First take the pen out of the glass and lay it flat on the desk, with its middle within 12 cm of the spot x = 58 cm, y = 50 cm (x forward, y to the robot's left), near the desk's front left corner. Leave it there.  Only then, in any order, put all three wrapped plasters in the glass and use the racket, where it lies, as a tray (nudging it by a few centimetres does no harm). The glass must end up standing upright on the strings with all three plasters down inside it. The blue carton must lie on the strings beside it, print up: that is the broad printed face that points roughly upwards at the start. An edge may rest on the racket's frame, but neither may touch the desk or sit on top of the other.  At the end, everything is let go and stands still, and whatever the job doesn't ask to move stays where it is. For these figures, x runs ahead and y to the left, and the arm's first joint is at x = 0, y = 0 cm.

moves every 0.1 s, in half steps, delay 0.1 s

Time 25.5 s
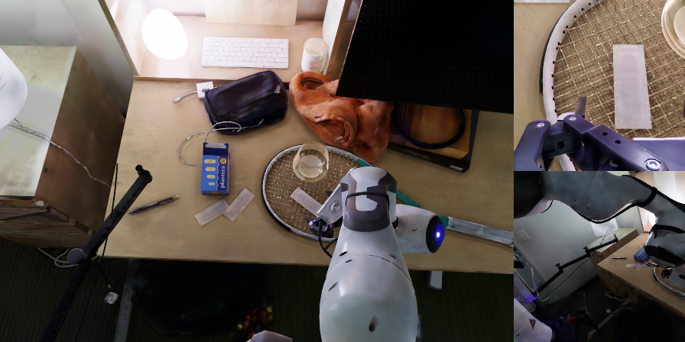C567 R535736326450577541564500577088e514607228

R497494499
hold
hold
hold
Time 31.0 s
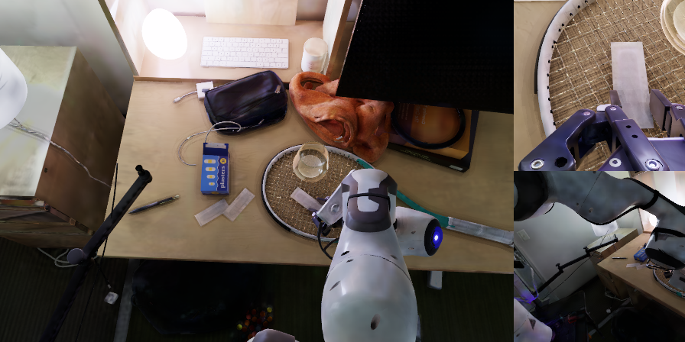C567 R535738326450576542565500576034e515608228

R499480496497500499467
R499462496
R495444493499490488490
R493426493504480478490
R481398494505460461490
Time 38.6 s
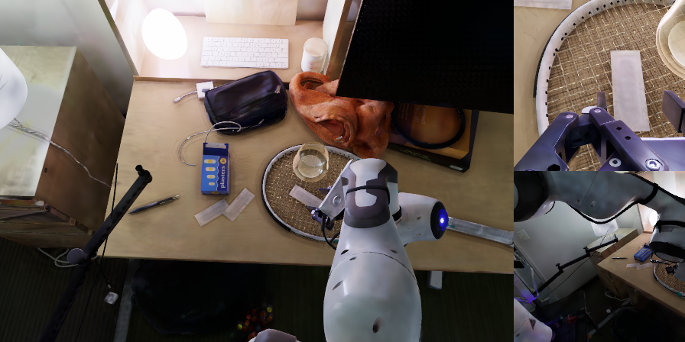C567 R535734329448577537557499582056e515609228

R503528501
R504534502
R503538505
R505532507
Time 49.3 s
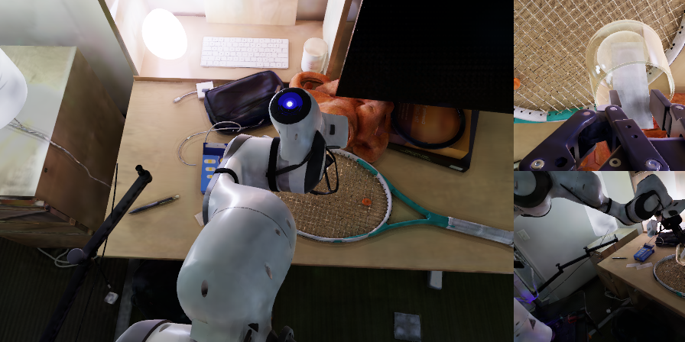C567 R534714353526595520440499580034e486606236

R499500498498500501508
R499500498498500501508
hold
R498478497
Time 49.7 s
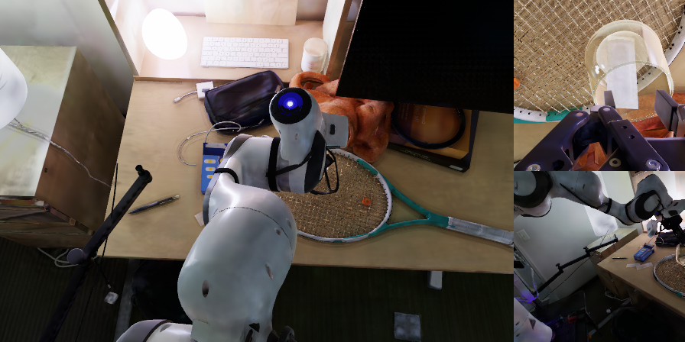C567 R534714353525595520439499580042e486606236

R497456495
R486442493496492501500
R474436486492484503500
R439452478487472506500
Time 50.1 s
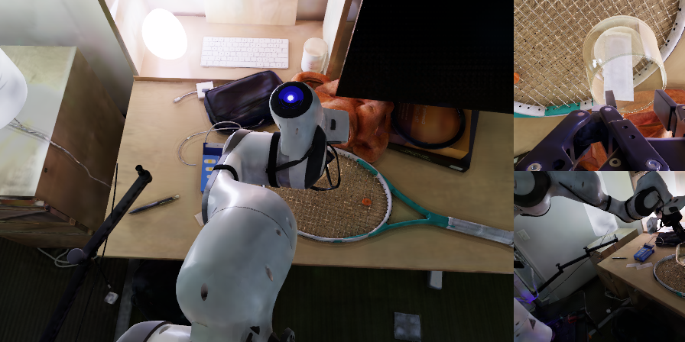C567 R533709354524595520437500578042e486604235

R410472471482462510500
R373506466479450512500
R348532461475440512500
R332550459476434514500
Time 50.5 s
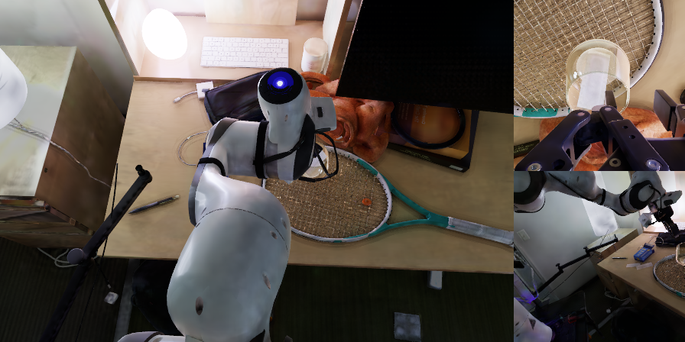C567 R517708353515598516421502561042e485602233

R329558462477432516500
R333560464478432517500
R336562469479434519500
R355566475485438520500
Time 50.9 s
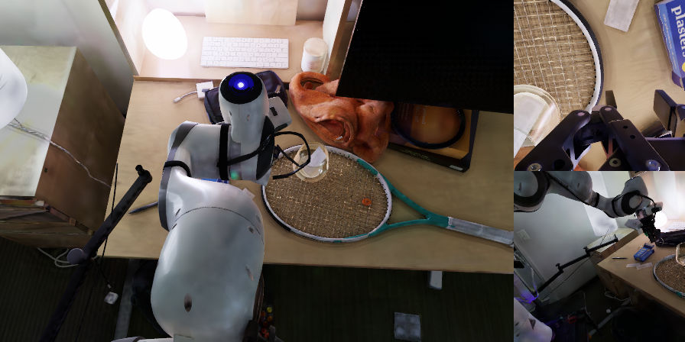C567 R492715349503600508405500533042e483602234

R371566484487444521500
R414564491492456517500
R449562496495466513500
R481544501496480508500
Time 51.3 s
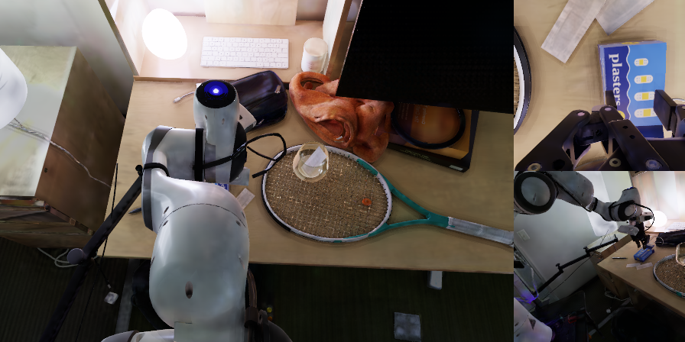C567 R470725346490599501401490503042e483607237

R498528501497490502500
R503512501
R502504499
hold
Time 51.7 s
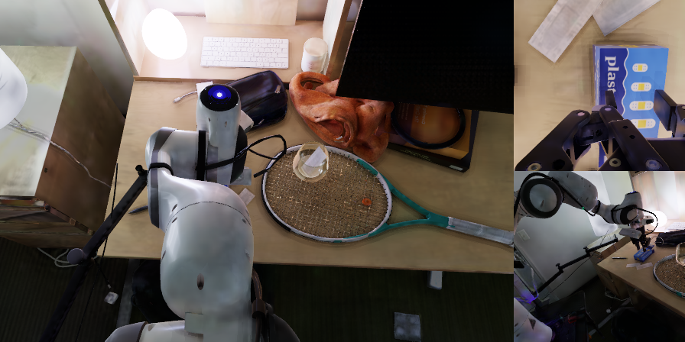C567 R470728346488599500401488498042e484611238

R502504496
R502506496
R503506498
R503504498
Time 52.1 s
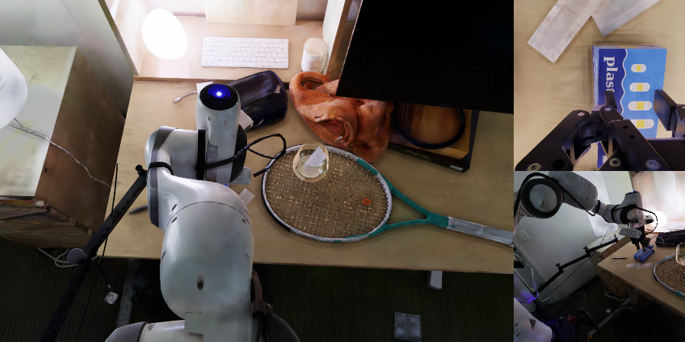C567 R470728346488599499401488498042e484611238

hold
hold
hold
hold
R503502501502502499540
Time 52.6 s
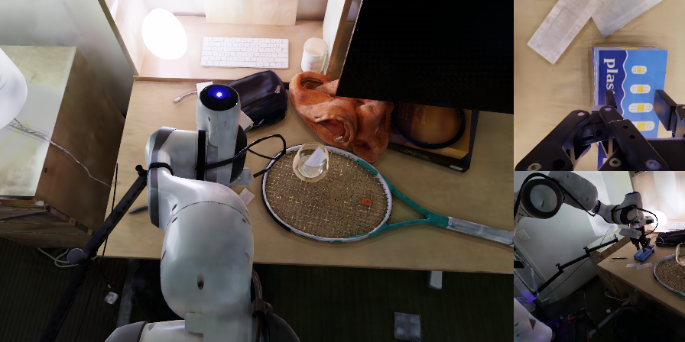C567 R470728346488599499401488498042e484611238

R501504502502502499540
R499506503502502499540
R499508503502502499534
R495526506502500499525
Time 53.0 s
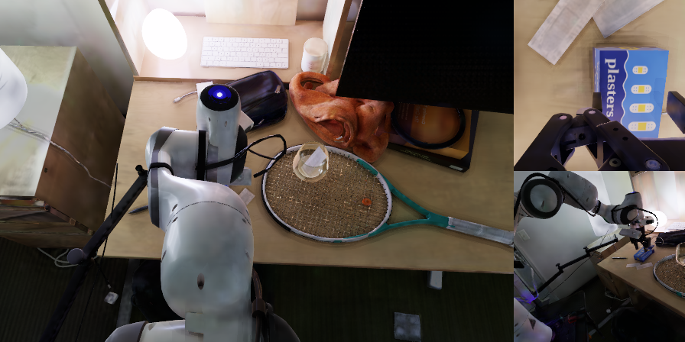C567 R470729346488599499401488498073e483612239

R491542511502498499515
R490554514502498499506
R491558516
R494556516
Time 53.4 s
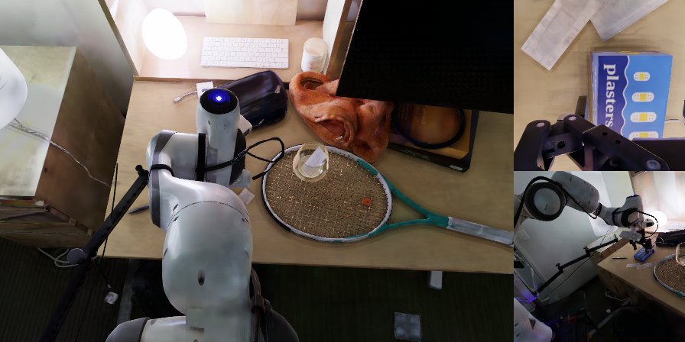C567 R469735345488599497401488498088e483615240

R498550516
R500534514
R503518515505498497500
R502506513505498497500
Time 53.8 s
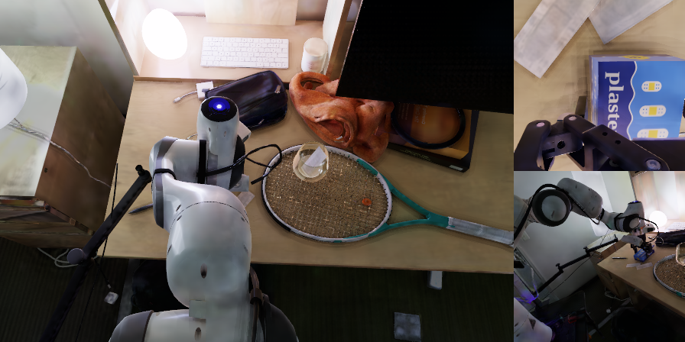C567 R468740345487599497401487498088e483619242

R502500513505498497500
R502500511
R504502509
R503502508
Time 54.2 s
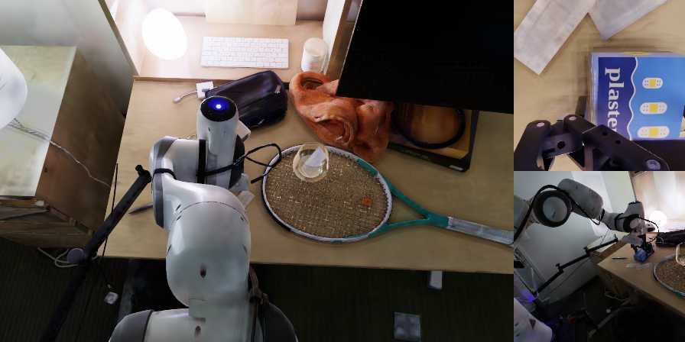C567 R468740346488599498401488498088e483620242

R501504504
hold
hold
hold
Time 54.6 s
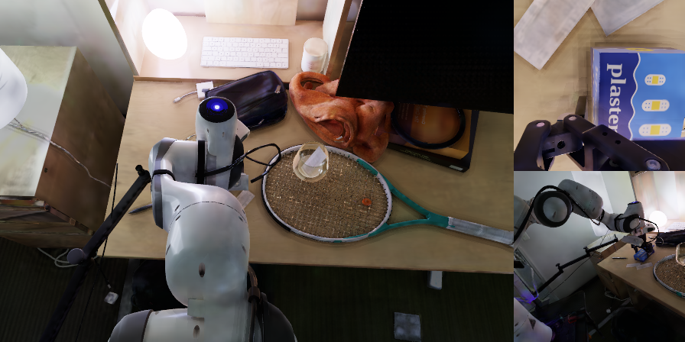C567 R468741347489599499401489497088e482620242

hold
hold
hold
R500498500500500500460
R500498500500500500460
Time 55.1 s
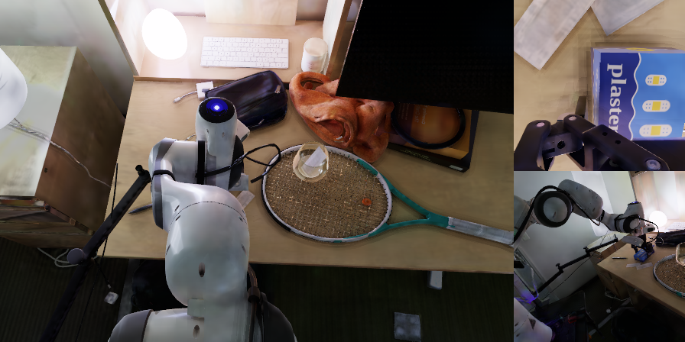C567 R468741347489599499401489497085e482620242

R500500500500500500460
R500500500500500500460
R501502497498500501460
R501502497498500501460
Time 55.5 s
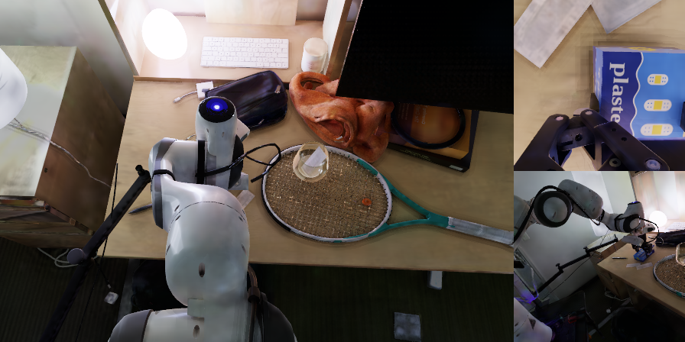C567 R468741348489599499401489497068e482620242

R501480497500500500460
R501458497
R510440493500490500490
R518426488500482500490
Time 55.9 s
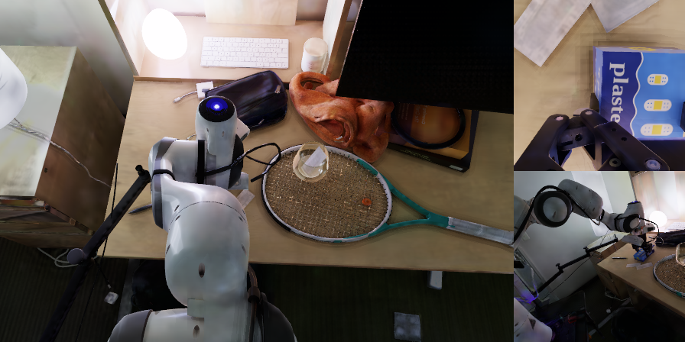C567 R468739349489599500401489496068e483618241

R550426463499464498490
R580432440499450498490
R616446411497438499490
R639456391497432499490
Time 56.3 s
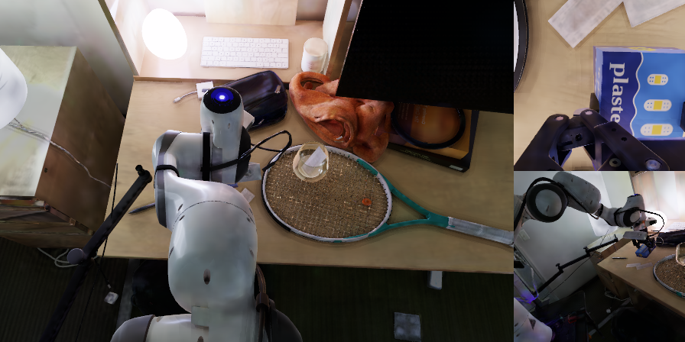C567 R479731347492600501403493477068e487612238

R650464379497428499490
R650468376500426500490
R646472384500422500490
R644472392500420500490
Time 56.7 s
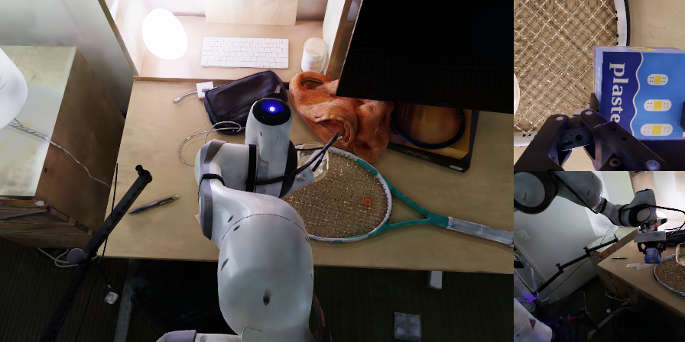C567 R505729333495600496417494445068e499604232

R645474411499416503490
R647476429498412504490
R643486454496410505490
R635494474492410506490
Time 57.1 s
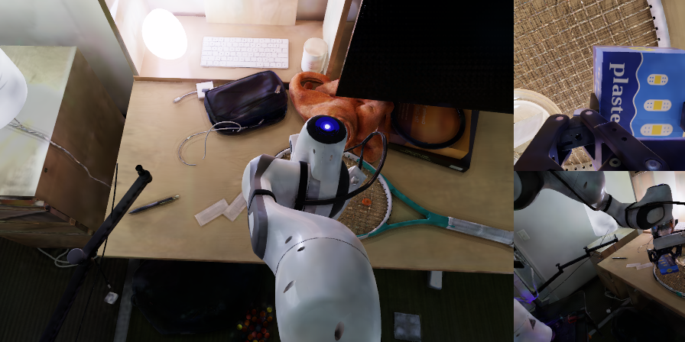C567 R527728323497600494442494419068e508601227

R600512497492422506490
R566530515493434507490
R529548521496454508490
R506556520497470507490
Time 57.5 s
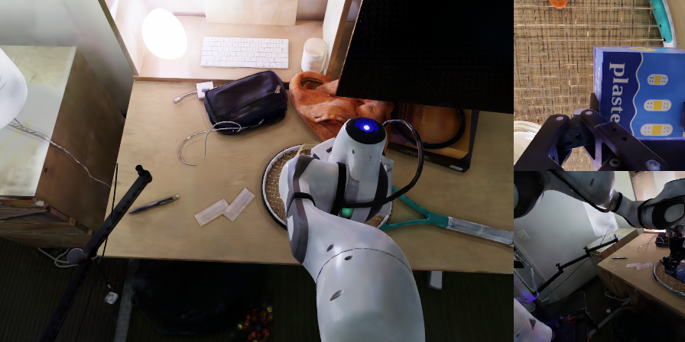C567 R544729319501599489476490404068e515604226

R496548515497482507490
R496536512499490506490
R496518512501494504490
R498504511501496504490
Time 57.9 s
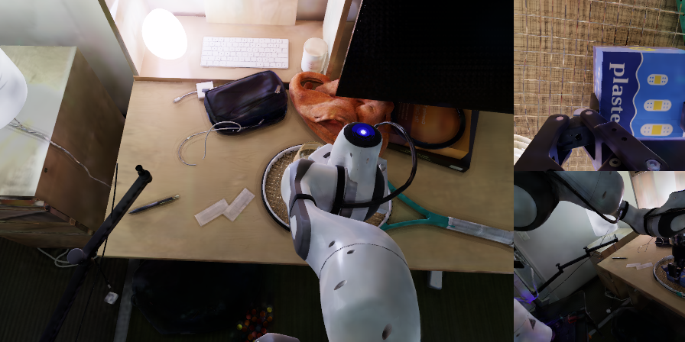C567 R545737320500599488484488402068e517611229

R497502509501496504490
R496502508501496504490
R495502506501496504490
R495502506501496504490
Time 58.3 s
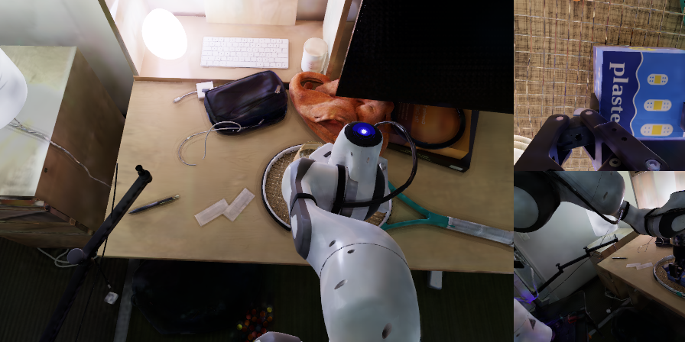C567 R545737321500599488484488402068e517612229

R495502506501496504490
R493502505
R494502502
R496502501
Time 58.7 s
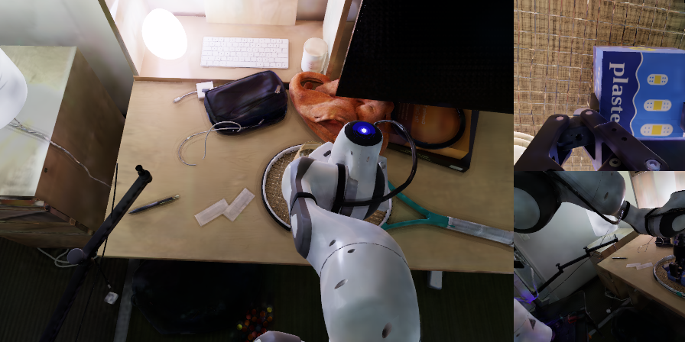C567 R545737322500599488486488402068e517612229

R496502498
R496502498
R496502498
R496502498
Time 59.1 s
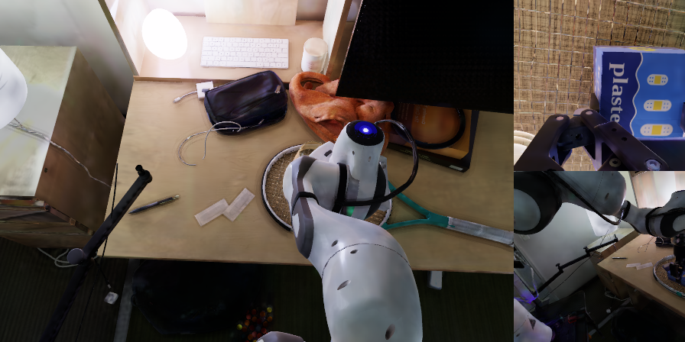C567 R545737322499599488486488402068e518612229

hold
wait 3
R496502498500500500521
R496502498500500500521
R496500498500500500521
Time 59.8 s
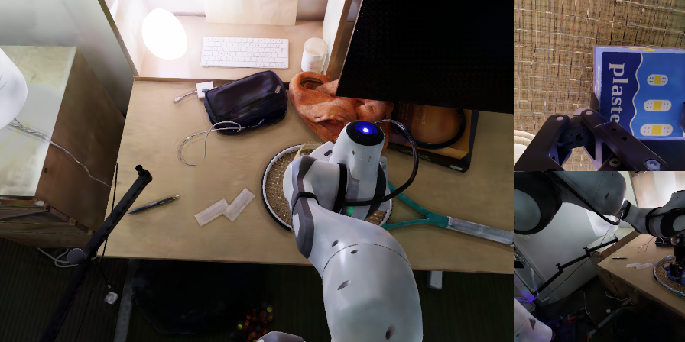C567 R544737322499599488486488402075e518613229

R502498499500500500513
R507470503
R508444504
R508424504
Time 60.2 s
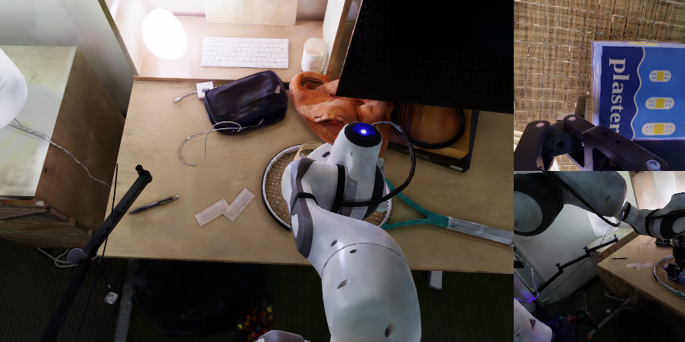C567 R544738322498599488486488402088e518612229

R506408501500504500500
R493410497499522498500
R480416492496542498500
R452430489494568495500
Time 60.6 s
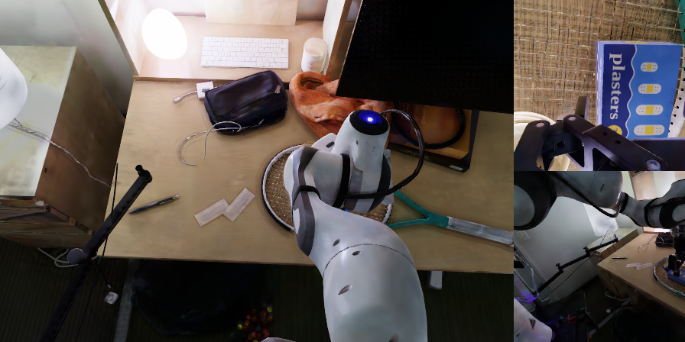C567 R544727323498599489480489403088e516608228

R426440487492588491500
R402452487489600488500
R392458487487606485500
R387466490482610484500
